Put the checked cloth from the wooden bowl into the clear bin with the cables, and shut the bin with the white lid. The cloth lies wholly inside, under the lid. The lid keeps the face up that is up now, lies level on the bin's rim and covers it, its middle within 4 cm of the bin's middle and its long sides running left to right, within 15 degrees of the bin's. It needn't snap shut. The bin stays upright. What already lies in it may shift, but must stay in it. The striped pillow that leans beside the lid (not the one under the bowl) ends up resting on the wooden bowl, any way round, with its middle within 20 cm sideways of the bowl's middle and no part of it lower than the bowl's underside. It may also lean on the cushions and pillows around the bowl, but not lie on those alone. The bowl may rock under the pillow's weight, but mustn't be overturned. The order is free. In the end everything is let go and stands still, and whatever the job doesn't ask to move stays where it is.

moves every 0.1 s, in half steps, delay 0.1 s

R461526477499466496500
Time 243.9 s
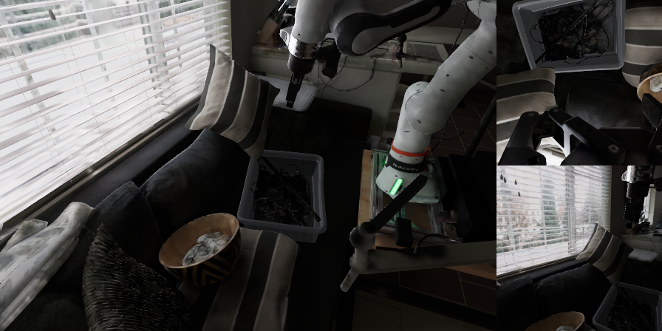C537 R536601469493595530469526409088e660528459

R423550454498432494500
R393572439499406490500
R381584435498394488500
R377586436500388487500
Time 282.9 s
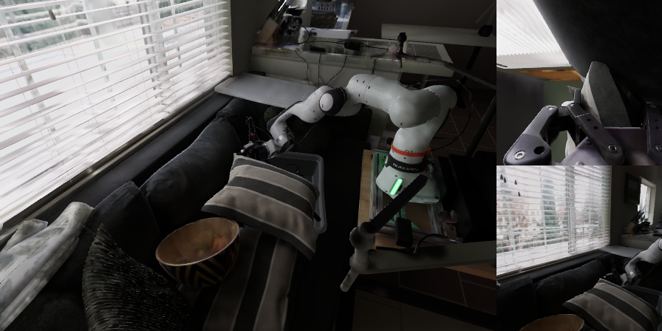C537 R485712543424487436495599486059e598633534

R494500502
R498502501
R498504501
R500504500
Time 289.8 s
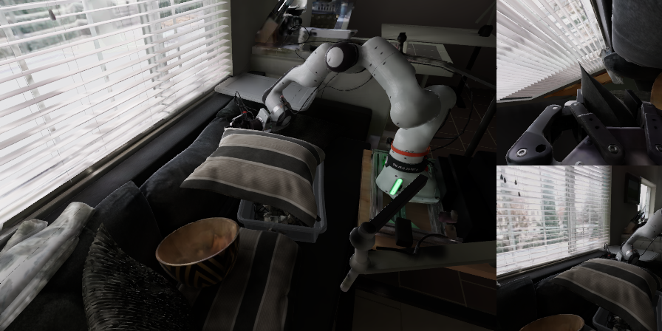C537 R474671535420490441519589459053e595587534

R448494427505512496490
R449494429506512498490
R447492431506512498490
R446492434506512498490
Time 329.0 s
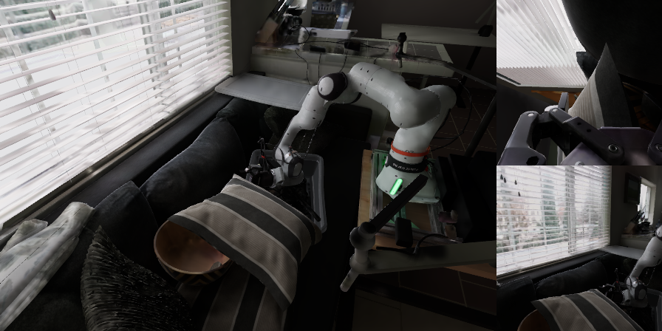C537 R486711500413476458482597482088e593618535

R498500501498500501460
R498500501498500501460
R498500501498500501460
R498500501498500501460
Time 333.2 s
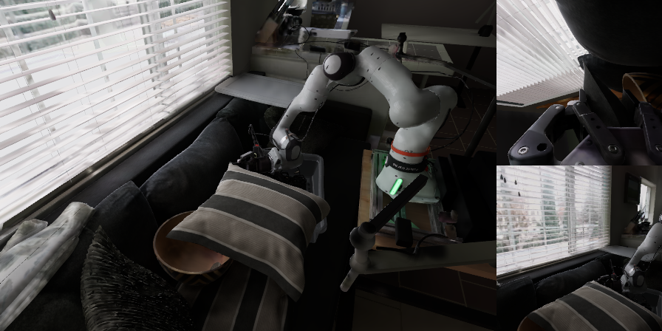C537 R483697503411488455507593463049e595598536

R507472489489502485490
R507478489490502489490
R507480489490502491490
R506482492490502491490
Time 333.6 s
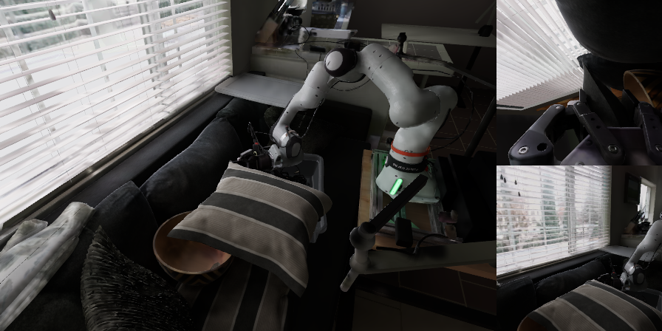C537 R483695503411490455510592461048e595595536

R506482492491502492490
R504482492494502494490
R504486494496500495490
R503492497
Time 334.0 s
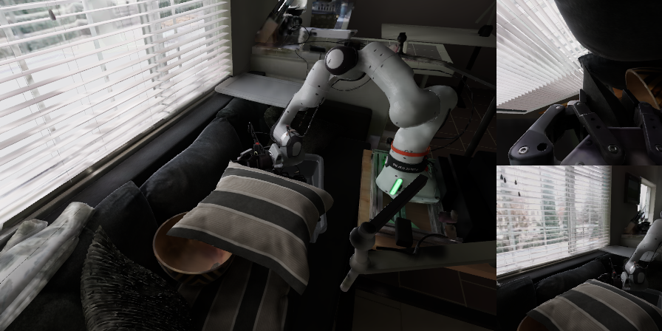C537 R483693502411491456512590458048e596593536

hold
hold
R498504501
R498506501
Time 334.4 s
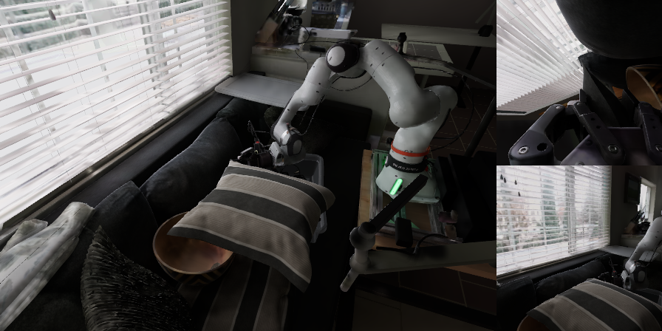C537 R484692502411492456514590458048e596590535

R498504501
R498504501
R498504501
R498504501
R498504501
R498504501
R496504501
R494502500
R487498498
R480494498501502502490
R469490496500504500490
R461486490
R451482485502504499490
R445480481
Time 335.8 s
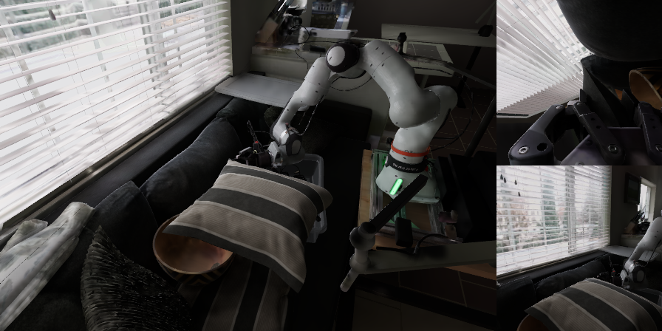C537 R481691502410492458512589456048e595590535

R439480481504504499490
R436480479506504498490
R435480482506504498490
R433482483506504498490
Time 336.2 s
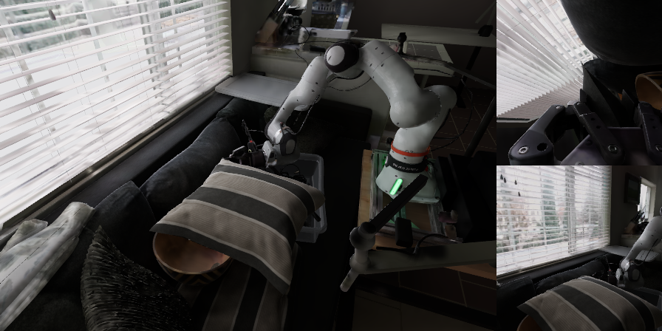C537 R474688499409492460512589456048e593590533

R433484483504506499490
R433486483504506499490
R431488483504506501490
R431492483504506501490
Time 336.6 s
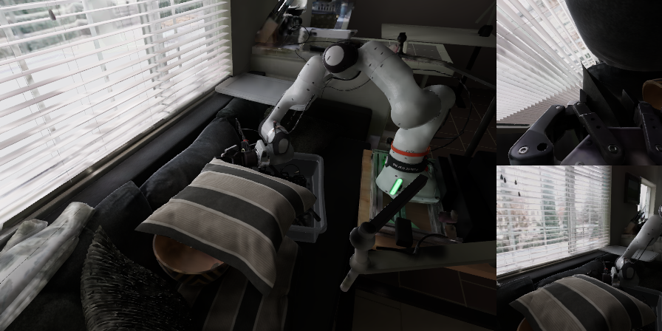C537 R465685497407493463512589456048e589590530

R432496485504508501490
R437500488504508501490
R448502490503506501490
R455502492503506501490
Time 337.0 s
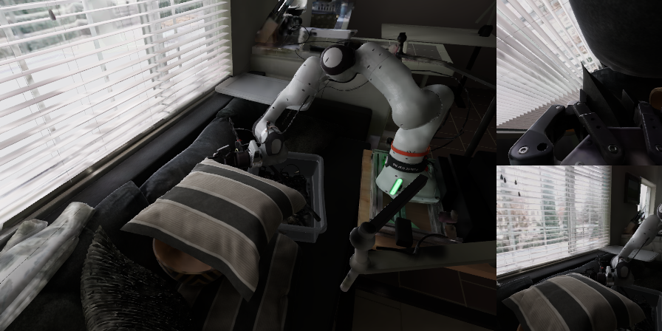C537 R457684495406494465510589456048e586591527

R460502494503506501490
R463502496504504501490
R467502496
R469500496504504501490
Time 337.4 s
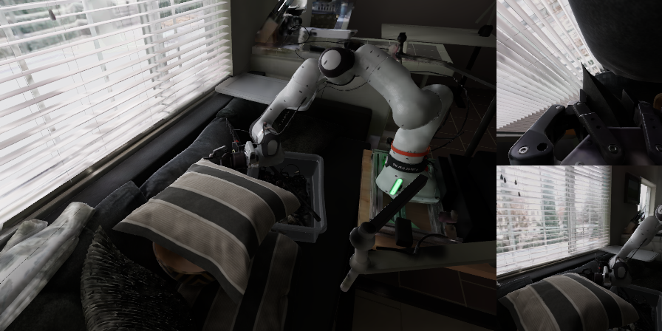C537 R453684494406493467509589455048e584593525

R468500494
R470500493
R473500494
R475502496
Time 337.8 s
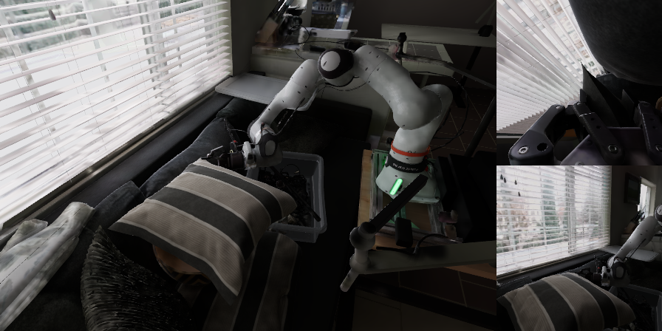C537 R451684494405493468509589455048e583594524

R480502496
R482502498
R484500497
R486500496
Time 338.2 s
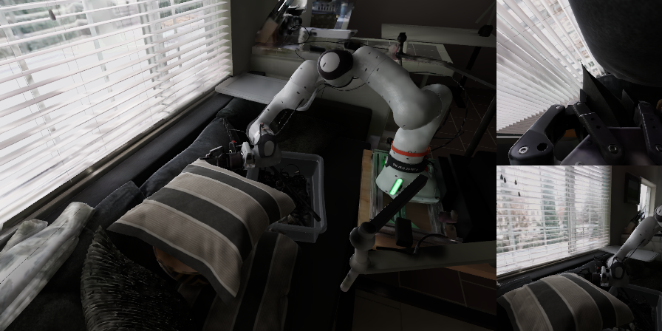C537 R450684493405493468509589455048e583594524

R486500496
R488500496
R491500497
R496502499
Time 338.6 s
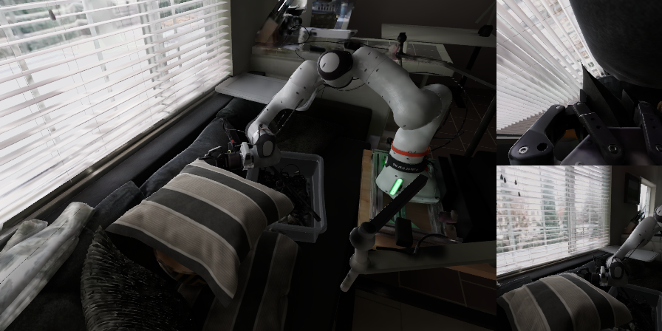C537 R448684493405494469509590456048e582595523

hold
hold
hold
hold
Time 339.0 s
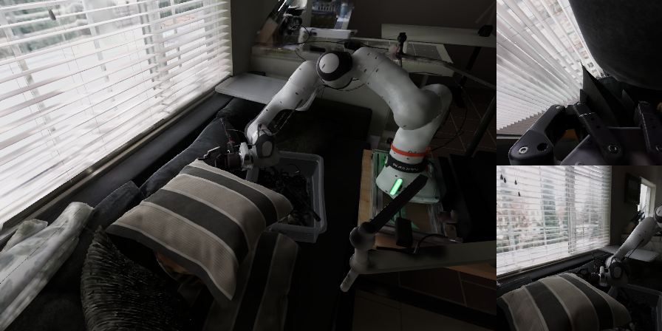C537 R448684493405494469508590457048e582596523

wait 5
R503500501
R503504501
R503512501
R503520501
R503528501501500502490
R500532500
R497532499502500506490
R497532499503498508490
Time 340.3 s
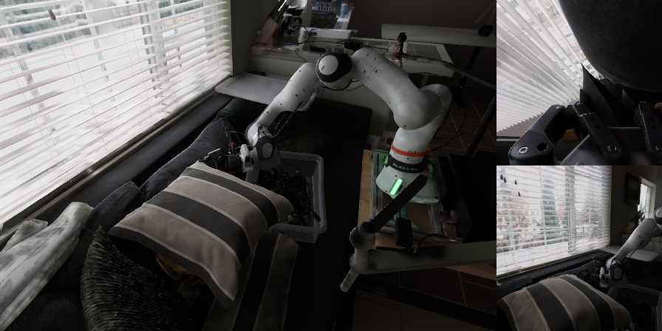C537 R448687493405495470509589456048e582598523

R496528495501498510490
R498528494504496511490
R497528492504496511490
R497526491506494511490
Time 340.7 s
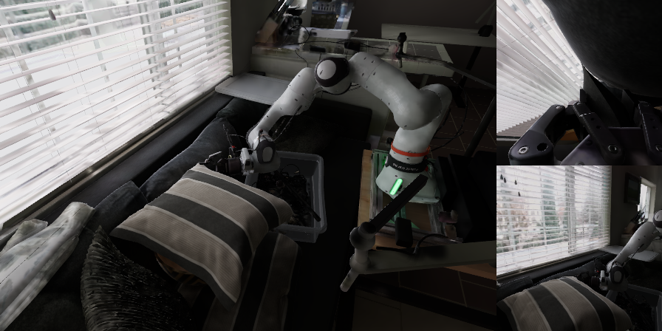C537 R448691494405492471506589456048e581602524

R498524488506494513490
R498524488506494513490
R498522488506494511490
R498520488506494511490
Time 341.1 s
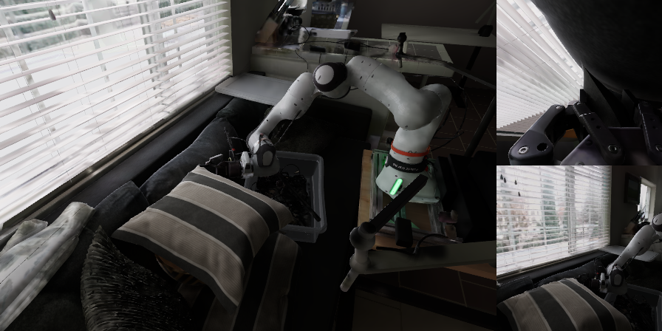C537 R448694494405489471503590456048e581606523

R498516488505494509490
R500512487505494509490
R500510487504494507490
R502506487504494507490
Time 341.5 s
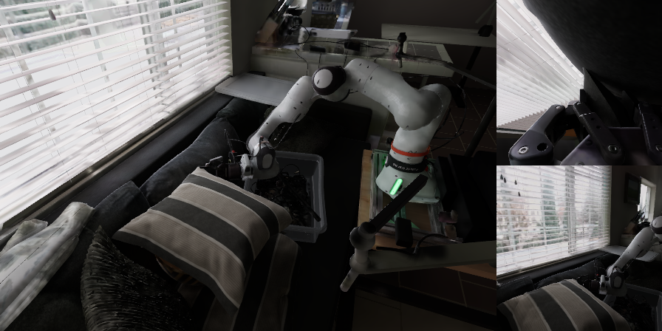C537 R448696494405487471501590457048e580609523

R502504487504494505490
R502504487504492505490
R504504486506492504490
R504504486504494505490
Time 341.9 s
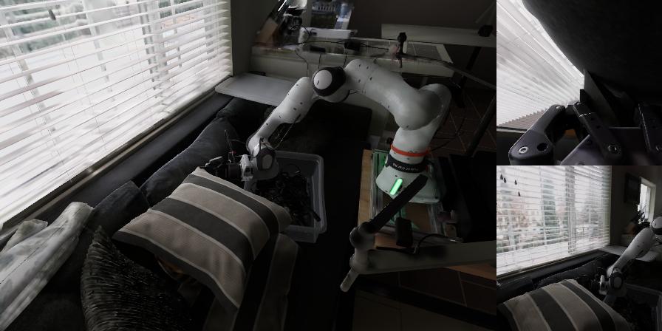C537 R448696494406486470500590457048e580610522

R502506489
R501506491
R501504496
hold
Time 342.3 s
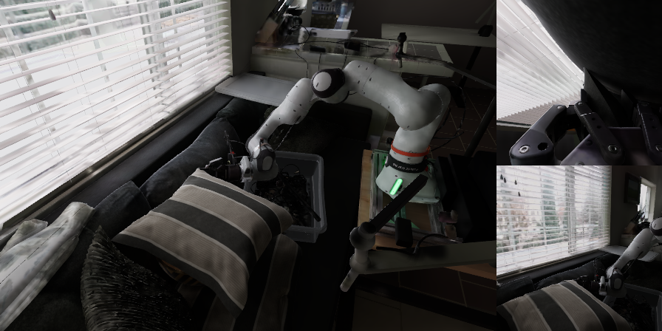C537 R448696493407484468499591458046e580611522

hold
hold
hold
R501498502499500498514
R501498502499500498507
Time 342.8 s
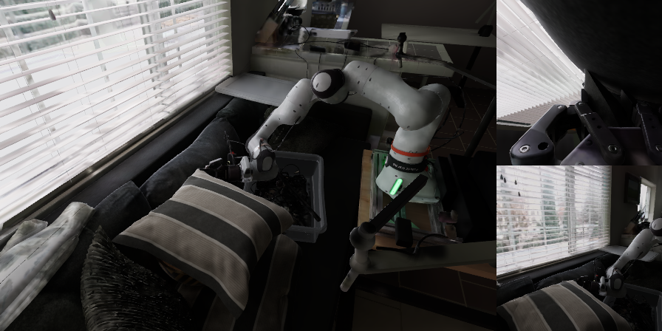C537 R448697493407484468499591459045e580611521

R501498502499500498507
hold
hold
hold
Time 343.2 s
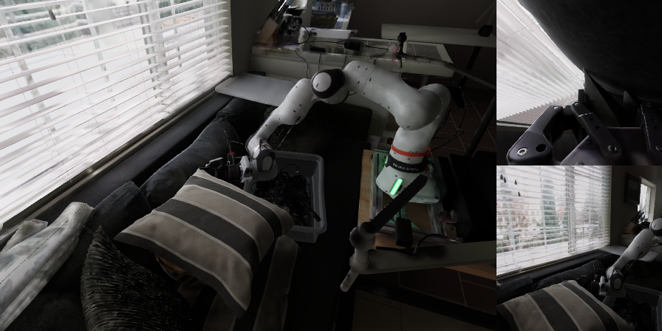C537 R448696493407484468499590457052e580611521

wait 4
R504502499504500499510
R504502499504500499510
R504502499502500499507
R503504497
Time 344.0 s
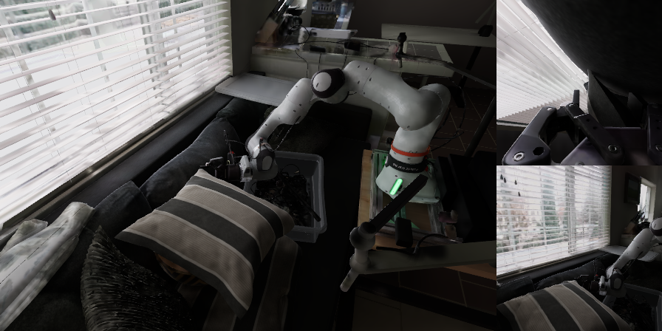C537 R447696493407484468499591458062e580611521

R503504497
R504504499
hold
hold
